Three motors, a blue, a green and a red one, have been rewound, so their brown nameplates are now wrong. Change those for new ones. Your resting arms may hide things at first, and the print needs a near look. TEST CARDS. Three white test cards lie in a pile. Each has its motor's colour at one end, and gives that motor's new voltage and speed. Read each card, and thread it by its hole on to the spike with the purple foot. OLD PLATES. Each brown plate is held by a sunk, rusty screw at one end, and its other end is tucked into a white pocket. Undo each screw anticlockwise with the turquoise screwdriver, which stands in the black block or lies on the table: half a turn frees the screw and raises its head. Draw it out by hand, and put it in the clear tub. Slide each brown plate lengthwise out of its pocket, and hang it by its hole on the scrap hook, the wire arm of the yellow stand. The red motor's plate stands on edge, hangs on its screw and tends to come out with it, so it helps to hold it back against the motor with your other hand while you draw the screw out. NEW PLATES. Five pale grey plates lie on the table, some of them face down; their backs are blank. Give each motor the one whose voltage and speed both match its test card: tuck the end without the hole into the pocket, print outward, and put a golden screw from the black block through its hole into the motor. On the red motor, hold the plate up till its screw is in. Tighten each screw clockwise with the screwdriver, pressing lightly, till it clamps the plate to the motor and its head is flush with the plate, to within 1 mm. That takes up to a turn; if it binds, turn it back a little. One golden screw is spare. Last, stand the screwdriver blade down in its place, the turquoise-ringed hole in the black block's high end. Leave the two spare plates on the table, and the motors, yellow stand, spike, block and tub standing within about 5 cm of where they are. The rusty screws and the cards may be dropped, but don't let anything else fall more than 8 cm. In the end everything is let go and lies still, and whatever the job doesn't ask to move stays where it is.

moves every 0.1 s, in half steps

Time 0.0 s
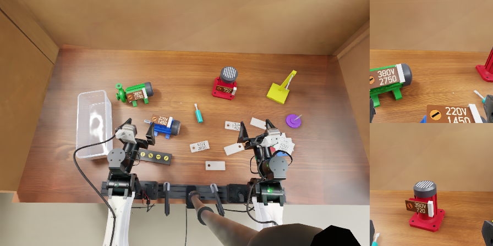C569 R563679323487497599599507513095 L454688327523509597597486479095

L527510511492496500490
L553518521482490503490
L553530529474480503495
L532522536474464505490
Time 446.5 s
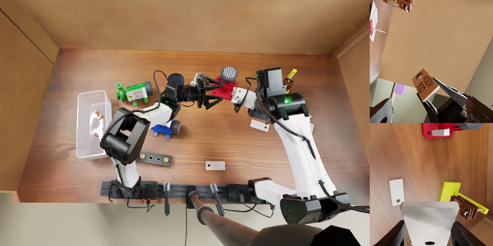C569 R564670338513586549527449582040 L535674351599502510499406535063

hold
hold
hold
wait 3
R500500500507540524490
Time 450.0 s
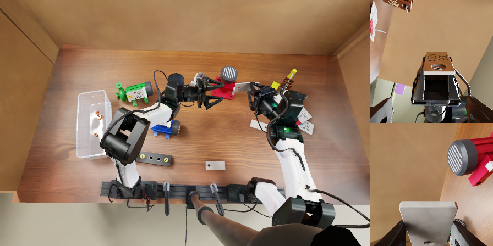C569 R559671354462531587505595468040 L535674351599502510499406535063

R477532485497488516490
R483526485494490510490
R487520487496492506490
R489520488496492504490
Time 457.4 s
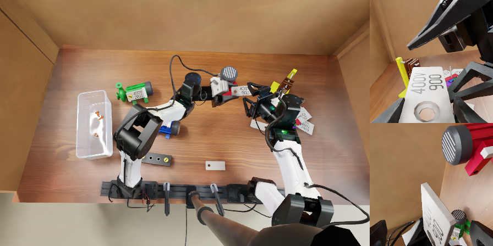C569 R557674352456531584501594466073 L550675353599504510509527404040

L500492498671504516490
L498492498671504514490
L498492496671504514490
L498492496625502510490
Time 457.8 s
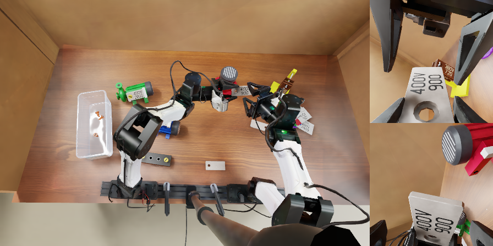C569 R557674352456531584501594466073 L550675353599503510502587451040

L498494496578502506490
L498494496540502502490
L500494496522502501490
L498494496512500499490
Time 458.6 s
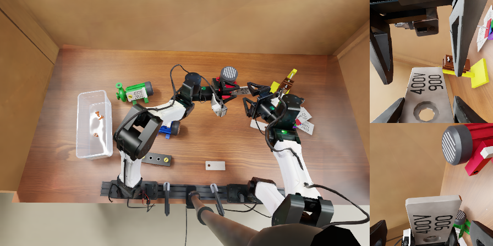C569 R557674352456531584501594466073 L550675353599503510499597476040

L498496496
L498496496
L498496496
L498496496
L498496496
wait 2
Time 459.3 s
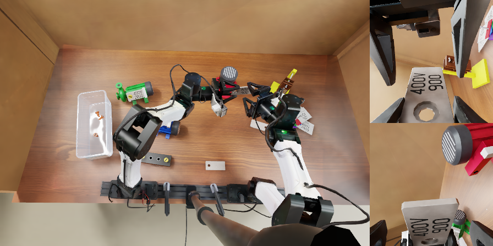C569 R557674352456531584501594466073 L549674352599503510499597476040

hold
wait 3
R500502504500488506500
R498504506500476510500
R496504506500478510500
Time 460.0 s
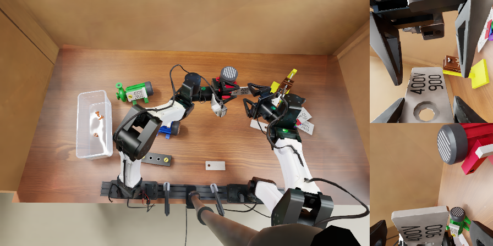C569 R558677353452532582499593463073 L549674352599503510499597476040

R492490502506482504500
R492476502510488500500
R496478504510492500500
R498478506508494498500
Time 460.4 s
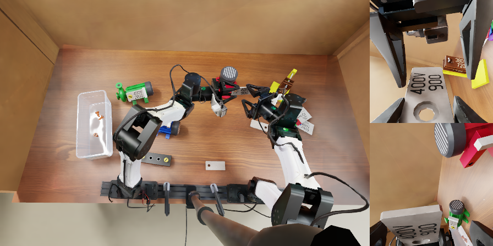C569 R556677352447530579499593463073 L549674352599503510499597475040

R500480508508496498500
R502484508506496498500
R502486508
R500488506
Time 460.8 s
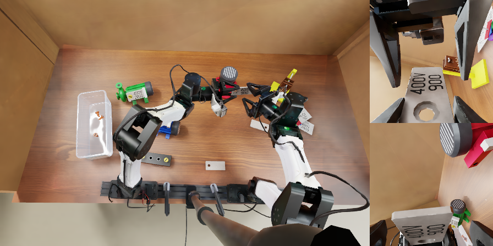C569 R556676353446529579500594465073 L549674352599503510499597475040

R500492502
hold
hold
hold
R500502500500502500493
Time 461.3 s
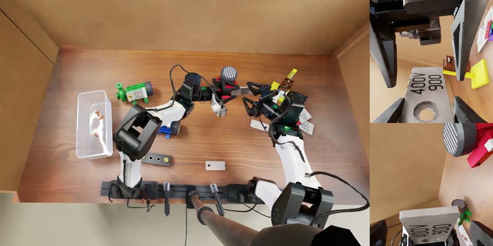C569 R556675353446528579501594467072 L549674352599503510499597475040

R500502500500502500493
R500502500500502500486
R500502500500502500486
R500502500500502500486
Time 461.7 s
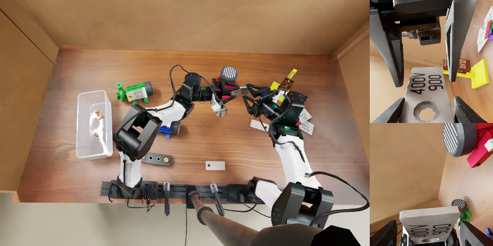C569 R556675353446528579501594467053 L549674352599503510499597475040

R500502500500502500486
R500504500498502500486
R500504498498500500486
R502504498498500500486 L500506500
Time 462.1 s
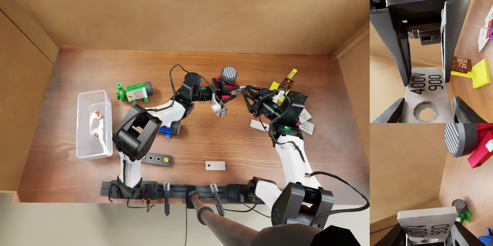C569 R556675353446528579501594467040 L549674352599503510500597476040

R500504498498500500493 L502504500
R500504498498500500493 L500504500
R500504498498500500493 L500504500
L502504500
L500504502
L500504502
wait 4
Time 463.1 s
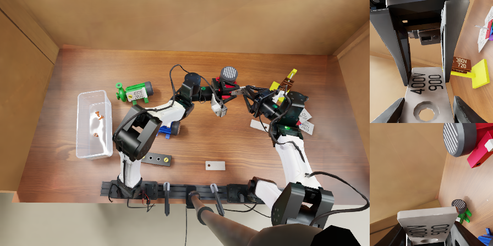C569 R556675353446528579501594467039 L549674352599503510500597475040

hold
hold
L500502502500500500519
L500502502502500500519
L500502502502500500512
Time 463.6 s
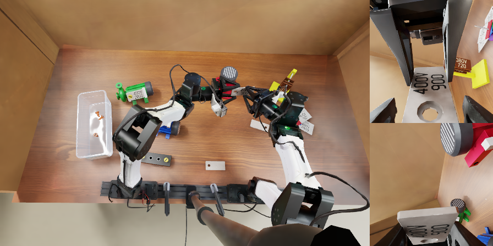C569 R556676353446529579500594465040 L549674352599503510500597475057

R500496502
R500496502
R500496502
R500496502 L472502501
R500496502 L442502499
L448504495
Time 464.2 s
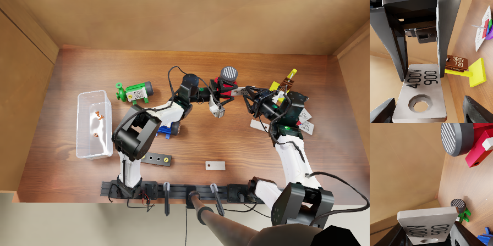C569 R556675353446529579500594466040 L546676352599504510499597475057

L432486501500496500500
L422474504500494500500
L432474503
L435472517500488500500
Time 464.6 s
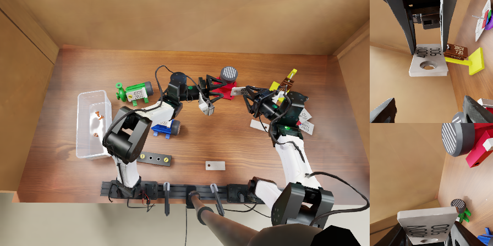C569 R556675353446529579501594466040 L536674355599503515500597475057

L435476529496482502500
L426474542494476504500
L444474533498480502500
L444472533498480502500
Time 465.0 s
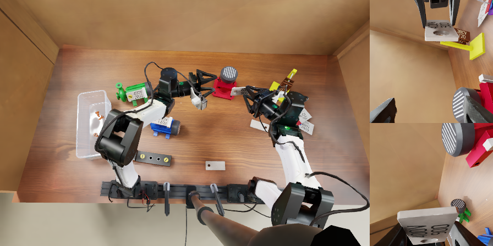C569 R556675353446529579501594466040 L527672360597506523501596472057

L438474539496476502500
L424468552496470502500
R489524513504506500490 L444466539500476500500
R477548525508512500490 L469468520502486500500
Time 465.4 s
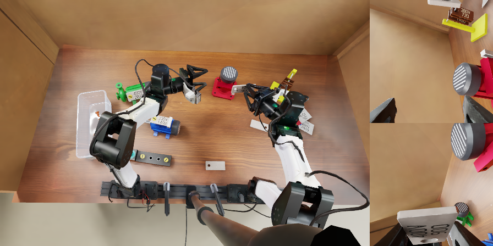C569 R556673355447523582503597474040 L519671367593509534502595469057

R467590526500518502490 L484474507502494498500
R481594513486518507490 L488474505
R487590517488520505490 L488472505
R485580525498524504490 L488472505504496498500
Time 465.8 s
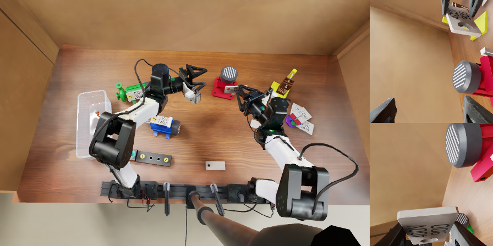C569 R551682360452518586501598480040 L518671367593509535502595469057

R473598527496524502490 L490474502
R487590513488520505490 L494482502
R491586514490522502490 L498490502
R487580521498524502490
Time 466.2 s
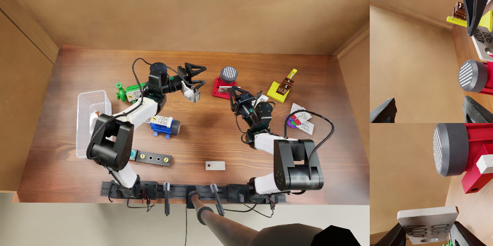C569 R546692364459513590500599485040 L518668367593508536503596471057

R477598523496524500490
R491588512490520500490
R499574514492520500490
R499554518500520502490
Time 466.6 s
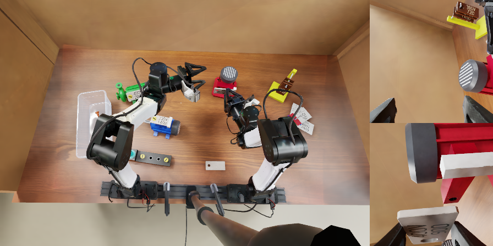C569 R543703368467512594500599487040 L518668367593508536503595470057

R493558522498516502490
R493548524500514502490
R495530522502514502490
R501520520500510502490
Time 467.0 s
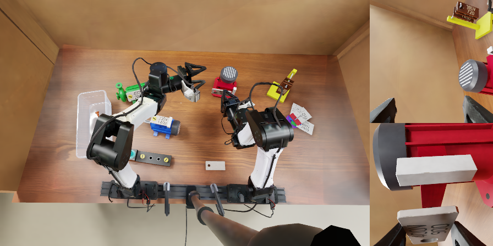C569 R542710371472511595500599488040 L518668367593508536503595470057

R505512518500506504490
R509506520
R511506519
R513508517500502504490
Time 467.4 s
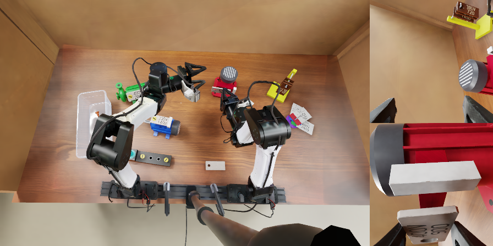C569 R542710373474509596499600490040 L518668367593508536503595470057

R515508519
R511512512
R504508508
R500510504
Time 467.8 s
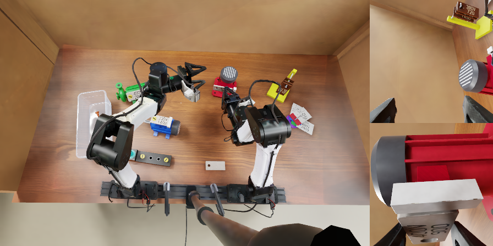C569 R544710375475508597499600491040 L518668367593508536503595470057

R500510504
R500510502
R500510502
R500508502
R500504502
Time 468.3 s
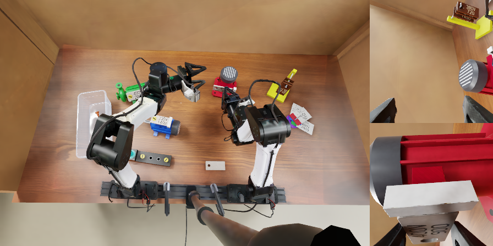C569 R544711375475509596498600490040 L518668367593508536503595470057

hold
hold
hold
hold
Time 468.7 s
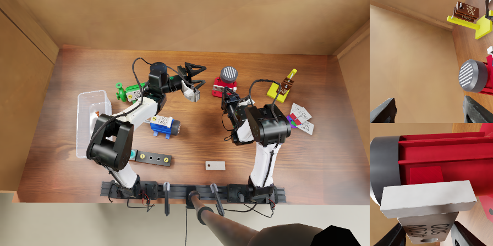C569 R544711375474509596497599490040 L518668367593508536503595470057

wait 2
R502500498
R504502498
R504502498
hold
R502500496
R504502496
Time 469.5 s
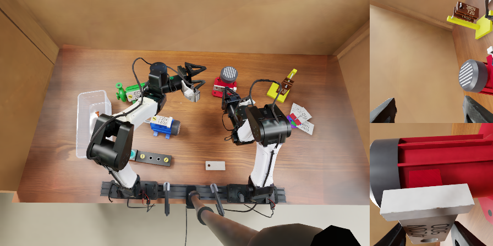C569 R544711375474510596497599489040 L518668367593508536503595470057

R508502496
R508502496
R508500496
R510500496
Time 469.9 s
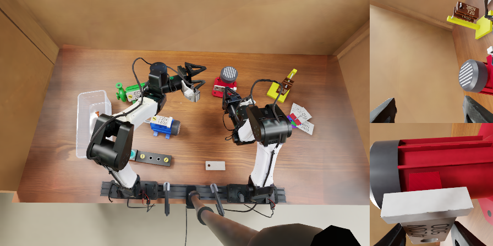C569 R545711375473510596497599489040 L518668367593508536503595470057

R510500498
R508502500
R510500502
R510500504
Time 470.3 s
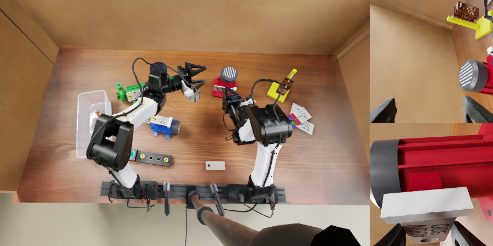C569 R545711375472509596497599489040 L518668367593508536503595470057

R510500504
R510500504
R510500504
R510500504
R514500501
R518500501500506498490
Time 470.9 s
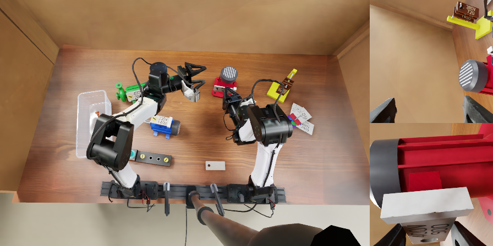C569 R545711375472509595497599489040 L518668367593508536503595470057

R520500501500508498490
R524500499500510498490
R522500499500510498490
R518502497500512498490
R518502497500512498490
R520502497500512498490
R520502497500512498490
R518502497500512498490
R518502497500512498490
R520502497500512498490
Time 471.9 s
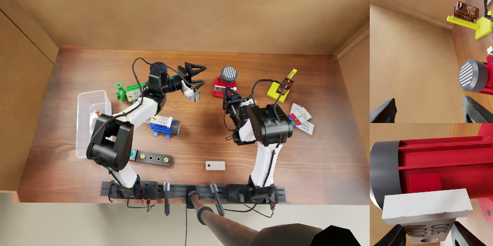C569 R546711375473509596497599489040 L518668367593508536503595470057

R516502497500510498490
R510502498
R504500498
hold
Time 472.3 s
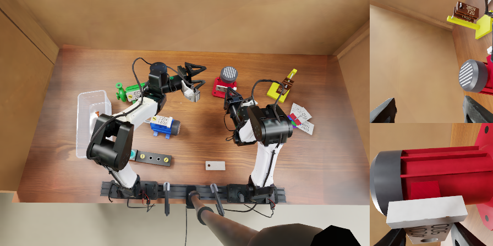C569 R547711375477509597497599490040 L518668367593508536503595470057

hold
hold
L491510486488490501500
L485522473476478501500
L478532459468470502500
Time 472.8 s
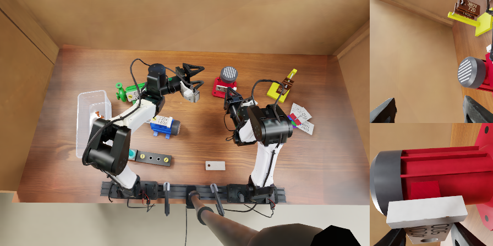C569 R547711375477509597497599490040 L515667365590510542505594466057

L478548457460466502500
L482558455456464502496
L480560457456462502500
L476558459458460502500
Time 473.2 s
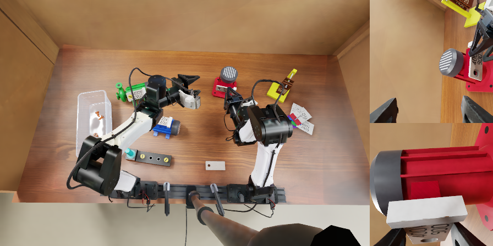C569 R547711375477509597497599490040 L511671358581521554511586450054

L474558459458460502500
L474560459458460502500
L474560457458460502500
L472560457458460502495
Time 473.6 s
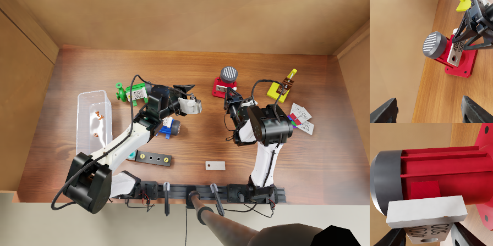C569 R547711375477509597498599490040 L507676351569534564521575437053

L472558457458460502495
L472558457460458502500
L472560457460458502500
L470562457460458502500
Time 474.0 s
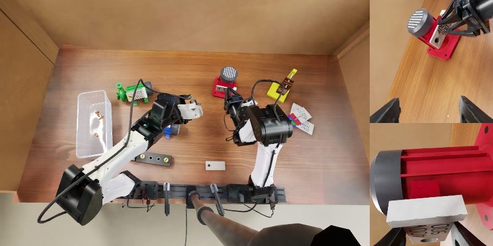C569 R547711375477509597498599490040 L503682344556549567532562428050

L468560458460458502500
L470556455462458502495
L472548457464458500495
L474540459466458498500
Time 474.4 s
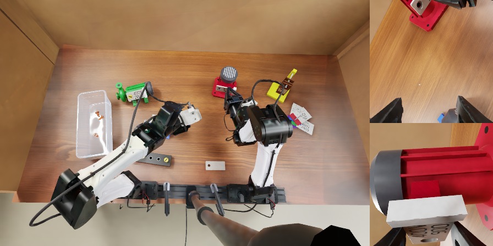C569 R547711375477509597498599490040 L498691335540566563544546423046

L476530463468458498500
L480522465470458495500
L484520467472458495500
L484524465470458495495
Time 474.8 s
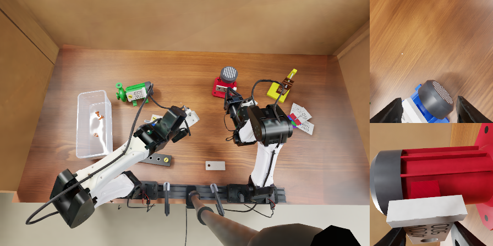C569 R547711375477509597498599490040 L493695328526578556559533426044

L484528463470458497495
L486532463468460498500
L486536461466460500500
L488536461466460500500
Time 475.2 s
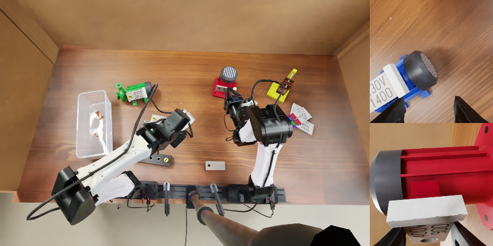C569 R547711375477509597498599490040 L488700321514588545573521435041

L490538458466462498500
L490538456466462498495
L490538452464462498495
L490538452464462500500
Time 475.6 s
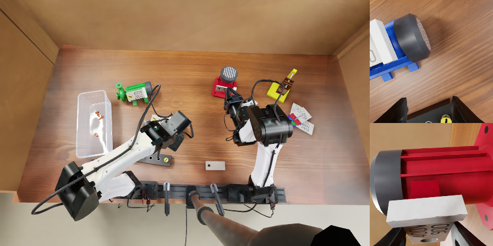C569 R547711375477509597498599490040 L484704314505595531584512448037

L490540450462462500500
L490540450462462500500
L487540449462462500500
L485538449460460500495
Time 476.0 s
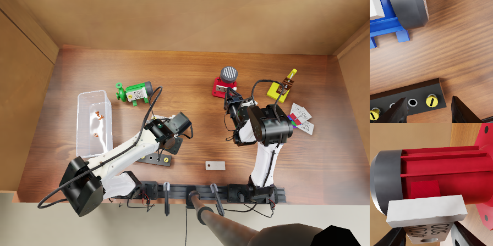C569 R547711375477510597498599490040 L481709307500599514593505463036

L481542447460460500495
L481546445458462502500
L479550445460466502500
L479548449464474504500
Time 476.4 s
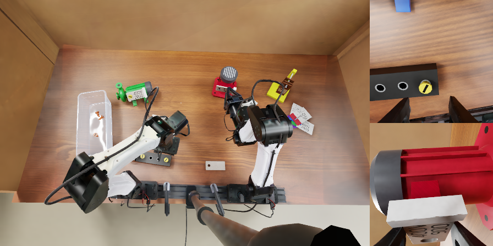C569 R547711375477510597498599490040 L479712302500600500598500479032

L484548457472482505500
L488548467480490505500
L489550471484494505500
L489546477486496505500
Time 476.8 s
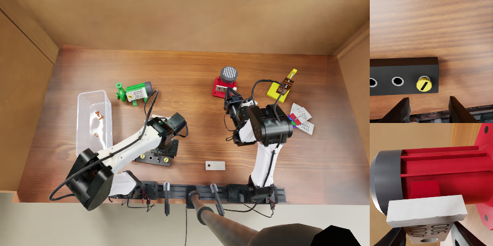C569 R547711375477510597498599490040 L478717299500600492599499486032

L489542479486496505500
L489540479488496507500
L489540479488498507500
L487540477488498507500
